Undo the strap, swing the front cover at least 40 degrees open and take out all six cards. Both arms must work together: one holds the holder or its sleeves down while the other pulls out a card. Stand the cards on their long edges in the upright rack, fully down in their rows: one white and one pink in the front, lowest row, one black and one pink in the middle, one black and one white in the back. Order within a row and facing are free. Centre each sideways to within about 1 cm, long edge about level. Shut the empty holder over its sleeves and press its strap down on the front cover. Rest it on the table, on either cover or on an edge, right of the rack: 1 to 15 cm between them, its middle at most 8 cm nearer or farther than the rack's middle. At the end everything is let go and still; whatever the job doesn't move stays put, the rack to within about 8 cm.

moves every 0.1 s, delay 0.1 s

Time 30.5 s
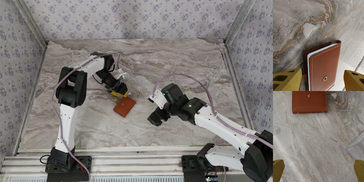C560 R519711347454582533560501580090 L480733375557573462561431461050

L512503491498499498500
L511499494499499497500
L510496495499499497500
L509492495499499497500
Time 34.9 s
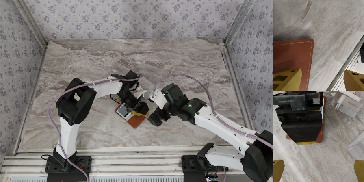C560 R519711347454582534560501580090 L506732348558572461561430462050

L481485503500481500478
L474475507501473500488
L475467518504468498500
L471474532506472498500
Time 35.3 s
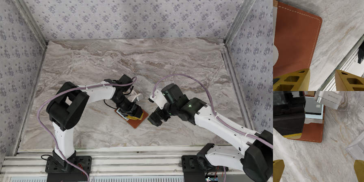C560 R519711347454582534560501580090 L500730343562571467567430476029

L463486537505478500500
R490508507 L455500543505486501500
R479516513499502500500 L448508542504492502500
R467526521500504500500 L445511537504498502500
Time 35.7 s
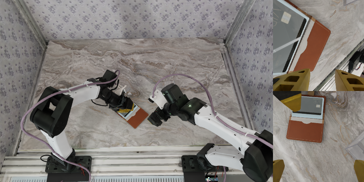C560 R518712347455583533560501580090 L489725353570570484569428490029

R458529527501505501500 L445514532502502502500
R454524533504507504500 L460511522501505502500
R451518537505508506500 L473505512501506501500
R453510533507507508500 L487500501501506500500
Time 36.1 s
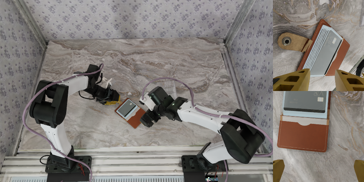C560 R510726350461587529562501579090 L473729365569571490571430492029

R456507526507505508500 L493499498500505500500
R463507517506504507500 L496499498499504500500
R466510512505503506500 L496499499498503501500
R474504511504503506500 L496499500
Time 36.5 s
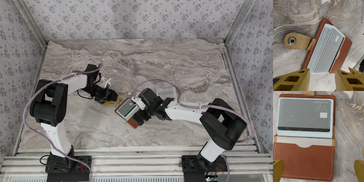C560 R502732354461586532564500577090 L472729365569571488570430488029

R480498511504503505500 L496499500
R485493511504503505500 L496500500
R487494510503502504500 L497501499
R487495509503501504500 L498501500
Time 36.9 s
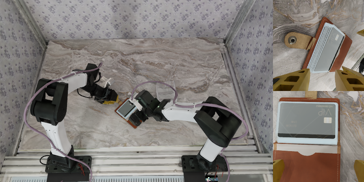C560 R499734355460585534565500576090 L471729365569571486570430487029

R488495508502501504500
R489496507502501503500
R493497504
R496499502
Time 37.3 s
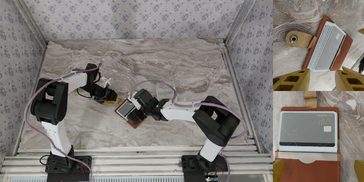C560 R496733357458583536566501575090 L471729364568571485570430488029

hold
hold
hold
hold
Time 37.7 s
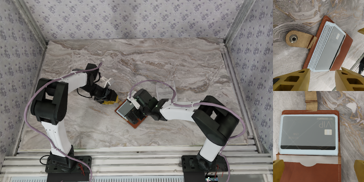C560 R495733357457583537566501575090 L471729364568571485570430488029

hold
R495502500
R491503500
R490503500
R491503500500501500500
R492502501
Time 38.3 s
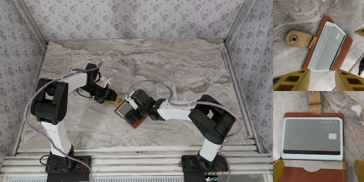C560 R493734357458583536566500575090 L471729364568571485570430488029

R492502501
R492502501
R494502500
R495503500
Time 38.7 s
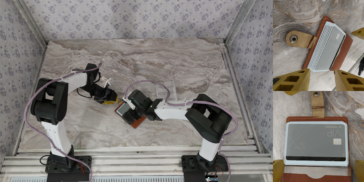C560 R490735357458583537566500575090 L471729364568571485570430488029

R497503500
R498502500
hold
hold
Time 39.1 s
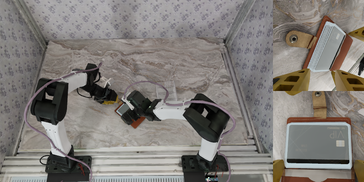C560 R489735357458583537566500575090 L471729364568571485570430488029

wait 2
R499501500
R498503500
R498505501
R498506501
R498504502
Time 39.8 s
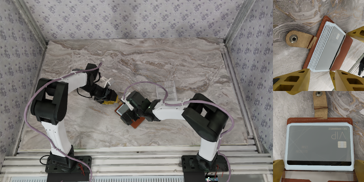C560 R489737357458583537567500575090 L471729364568571485570430488029

R498501501
hold
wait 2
R500500501500501500495
R500500501500501500495
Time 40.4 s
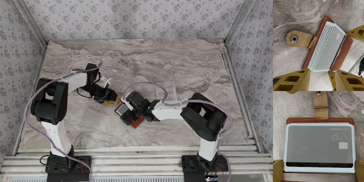C560 R488737357458583537567500575089 L471729364568571485570430488029

R500500501500501500494
R501501500500500500494
R501501500500500500495
R501501500500500500495
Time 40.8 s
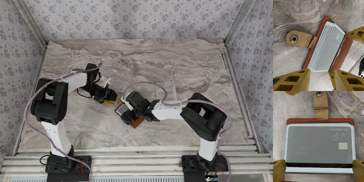C560 R488737357458583537567500574084 L471729365568571485570430487029

R501501500500500500507
hold
hold
hold
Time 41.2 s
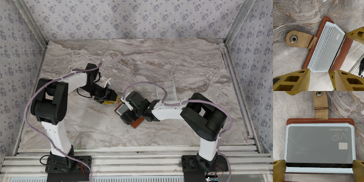C560 R488737357458583537567500574084 L471729365568571485570430487029

R503498499502501502500 L502502499
R504496497504501504500 L505504499
R507496495506501506500 L506505498
R509495492507501507500 L506506497
R511494491507501507500 L506507495499502500500
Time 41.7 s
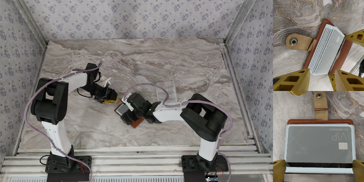C560 R488737357454579541567500574084 L471730366569571487570430488029

R509494492505500505500 L506506494
R506493495503500503500 L507507493
R503493497 L509507493
R503493497 L508505494
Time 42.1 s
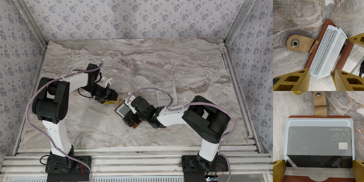C560 R490737356451575544568500574084 L472731366569571486570430488029

R503493497 L506505493
R503493496 L504504493
R502493497 L503504493
R501495498 L503504492
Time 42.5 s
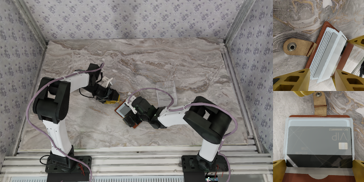C560 R490737356451575545568500574084 L473731366569571487570430487029

R500497499 L503504492
L502504492
L501504493
L500503495
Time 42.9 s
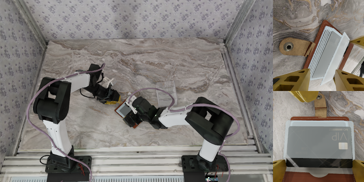C560 R490736355451574546568500574084 L474732365568571485570430487029

L500502497
hold
hold
hold
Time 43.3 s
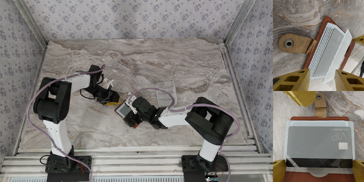C560 R490736355450574546568500574084 L473732364568571485570430487029

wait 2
L504500497
L508501494
L511501492
L512500492
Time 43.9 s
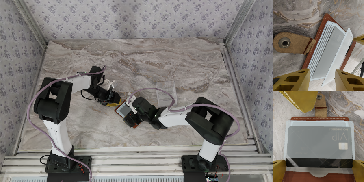C560 R490736355450574546568500574084 L475734362568571483570430488029

L513497494
L515494495504499499500
L517494493504499499500
L518494491503500499500
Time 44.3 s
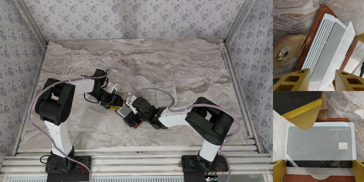C560 R491736355451574545568500574084 L479735359568571483570430488029

L512499493
L508503493
R498499501 L505507492
R498499501 L503511490
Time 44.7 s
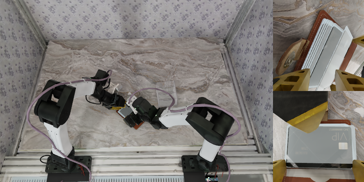C560 R491736355451575545568500573084 L480735360568572487571431488029

R498499501 L502510490
R498499501 L502510490
R501499499 L503510490
R503500496 L503510489
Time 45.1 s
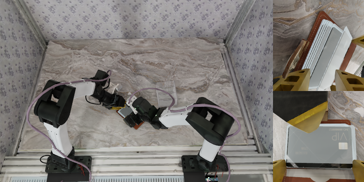C560 R491736355451575545568500573084 L480735360569571487570430487029

R506500494 L503510490
R508500492 L502510490
R513501487 L501510490498502502500
R516501484 L501510490498502502500
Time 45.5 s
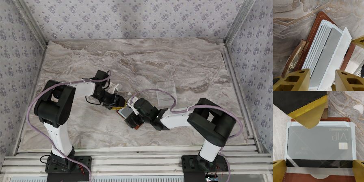C560 R493736354451574545568500573084 L481735360570570487569429487028

R519502482 L501510490498502502500
R518502482 L500510490498502502500
R517501483 L500510490498502503500
R514500486 L500510490497501503500
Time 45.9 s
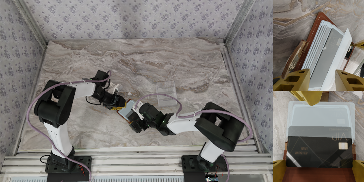C560 R499737348451575545567499574084 L481735360570570487569429486028

R512500488 L499511491497501503500
R507499494 L499510491497501503500
R506499496 L499510491497501503500
R506500496 L499510491497501503500
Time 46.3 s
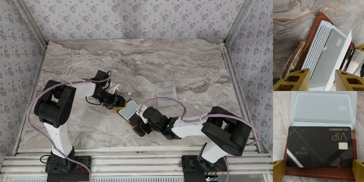C560 R502737344451575544566499575084 L481735360570570487568428486028

R508500494 L499510491497501503500
R508500494 L499510491497501503500
R508499495 L499510491498501503500
R508500497 L499510491498501503500
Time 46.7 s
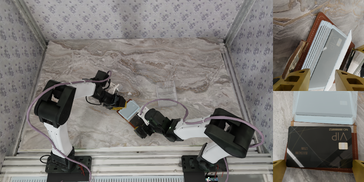C560 R504737342450575544566500575084 L481735360570570488568428486028

R506500499 L499510491497501503500
R504500500 L498510491497502503500
R503500501 L498510491498502503500
R503500501 L498510491497501503500
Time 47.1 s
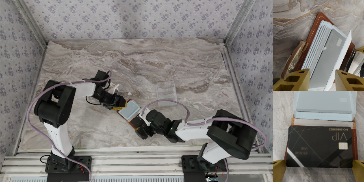C560 R505737341450575544566500575084 L482735360571570488568428486028

R503500501 L498510491498501503500
R503500501 L498510491497501503500
R502499501 L498510491497501503500
L498510491497501503500
L498510491497501503500
L498510491497501503500
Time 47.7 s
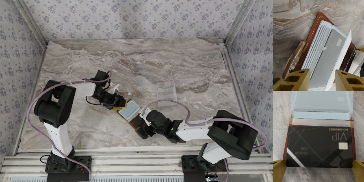C560 R506737341451574545568500574084 L482735360571570488568428486028

L498510491497501503500
L498510491497501503500
L498510491497501503500
R501498500 L507501488497501503514
R502495500 L517491485497501503514
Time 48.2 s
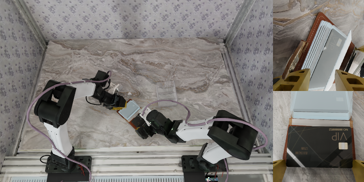C560 R506737341451574546568500574084 L482735360571569488568428486031

R502492500 L523487481498502504509
R504493499 L526485480498501504500
R506495498498500497500 L521482485499499503500
R507496498498500497500 L518480489501497501500
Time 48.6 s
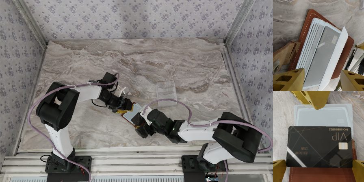C560 R505733342448572547568501574084 L490734353568571482570430485042

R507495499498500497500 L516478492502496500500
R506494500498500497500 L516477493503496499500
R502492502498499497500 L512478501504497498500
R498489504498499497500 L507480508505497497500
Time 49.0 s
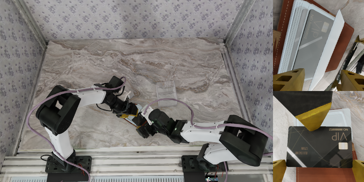C560 R507731341449572547568501573084 L495733347565573479572432488042

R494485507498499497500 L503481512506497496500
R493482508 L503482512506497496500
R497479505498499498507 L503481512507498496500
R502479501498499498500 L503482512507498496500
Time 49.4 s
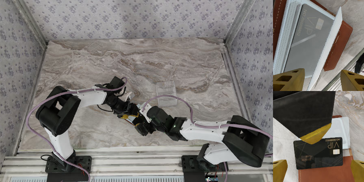C560 R505727342449572547568501573081 L495732346565573480573432490042

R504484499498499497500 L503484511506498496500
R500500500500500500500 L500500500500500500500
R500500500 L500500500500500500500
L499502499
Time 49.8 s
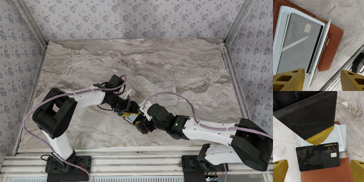C560 R505722343448571548568501573080 L496728348568572484571430487042

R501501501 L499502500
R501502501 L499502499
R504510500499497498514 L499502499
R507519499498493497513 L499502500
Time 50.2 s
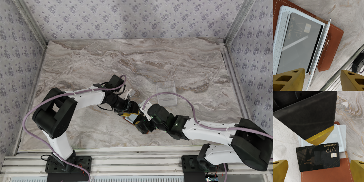C560 R505722343448571548568501573082 L496728348568572484571430487042

R508526498498489496507 L499502500
R505527497497487496500 L499502499
R500522496497487497500 L499502499
R495518495498489499500 L499502499
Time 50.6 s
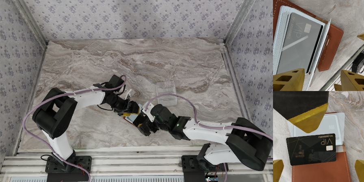C560 R509728343449573545565499576092 L496729348568572484571430487042

R493515496499491500500 L499502499
R494514497499493500500 L499502499
R494513498498494500500 L499502499
R493512498498495500500 L499502499
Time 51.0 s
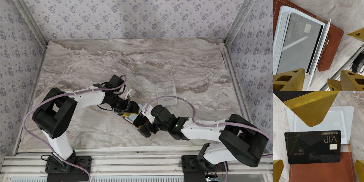C560 R508732343447574542562499579092 L496729348568572484571430487042

R493513498498496500500 L499502499
R494513498498496500500 L499502499
R496511498498496500500 L499502499
R497508497498496499500 L500502499
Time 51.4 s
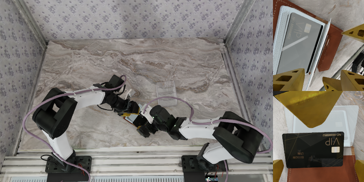C560 R507734343447573542561499579092 L496729348568572484571430487042

R498506497498496499500 L500502499
R498507496498496499500 L499502499
R498507497498496499500
R499507497498496499500
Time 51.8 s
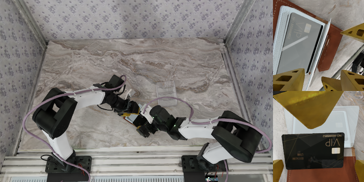C560 R506734343447573542561499579092 L496729348568572484571430487042

R499506496498497499500 L500502499
R499503497498497500500
R499502498
hold
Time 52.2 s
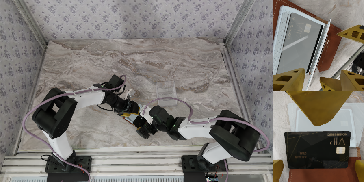C560 R506736342446574539559500581092 L496729348568572484571430487042

hold
hold
hold
hold
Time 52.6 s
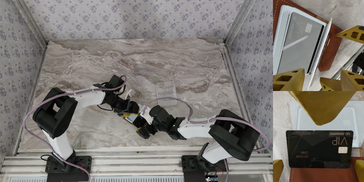C560 R506736342445574538558501582092 L496729348567572483571431487042

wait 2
R499501502
R497503503501501500500
R495505504
R494504505
R494500505
R494497505
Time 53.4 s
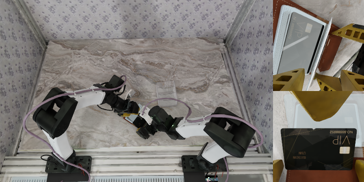C560 R505739342446575538558501581092 L496729348567572483571431487042

R496497504
R496497503
R497497503
R497497503
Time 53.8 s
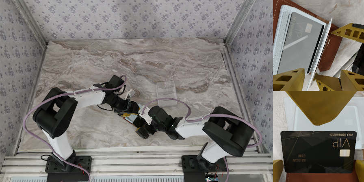C560 R505739343445574538558501581092 L496729348567572483571431487042

R497497503
R497497503
R498497503
R499498502
hold
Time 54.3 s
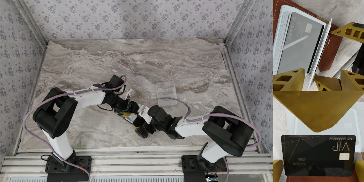C560 R504738343445574539558501581092 L496729348567572483571431487042

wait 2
R501500500500501500495
R501500500500501500495
R501500500500501500494
R501500500500501500494
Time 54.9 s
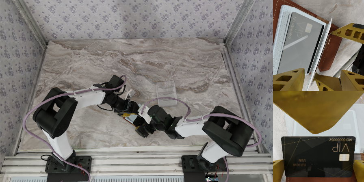C560 R504738344445574539558500581087 L496729348567572483571431487042

R500500499500500500494
R500500499500500500494
R500500499500500500495
R500500499500500500495
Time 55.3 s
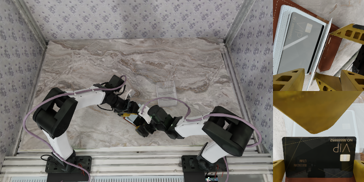C560 R504738344445574540559500581084 L496729348567572483571431487042

R500500499500500500507
hold
hold
hold
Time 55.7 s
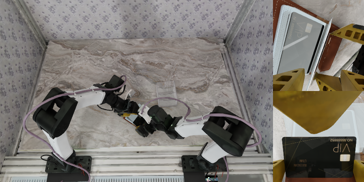C560 R504738344446574540559500581084 L496729348567572483571431487042

R502498498
R504496497
R509495494497500496500
R514495491495500493500
R520499489491500488500
R521501489489500485500
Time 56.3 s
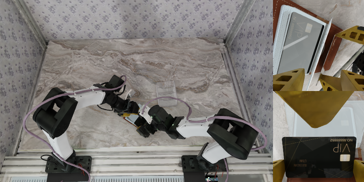C560 R506736343448576538559500581084 L496729348567572483571431487042

R520503491490500486500
R521505490490499487500
R521506490491499488500
R519504491492499489500
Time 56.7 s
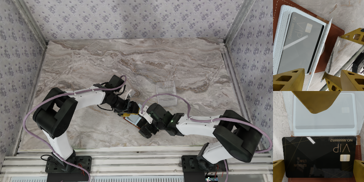C560 R510737340457585532560500580084 L496729348567572483571431487042

R516501492493499490500
R512500495495499493500
R511501495495499493500
R511503495495499493500
